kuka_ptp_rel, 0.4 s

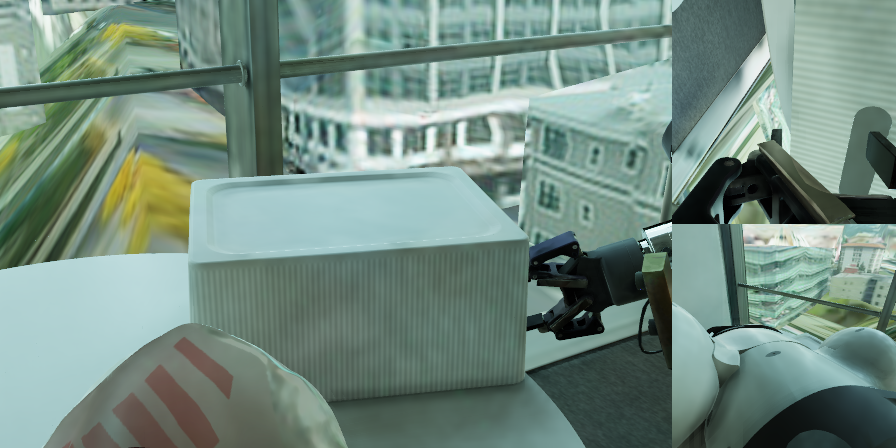R joints -44 67 -11 -78 86 102 -59, 589 -379 34, 73 58 -37, 23 31 92, 60. Camera 137 387 507, 65 -65 -39, -71 -71 0

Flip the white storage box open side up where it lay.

PTP_REL {A1 -1.77, A2 5.50, A3 2.77, A4 5.71, A5 2.14, A6 -3.69, A7 1.19}
GRIP(60.3)
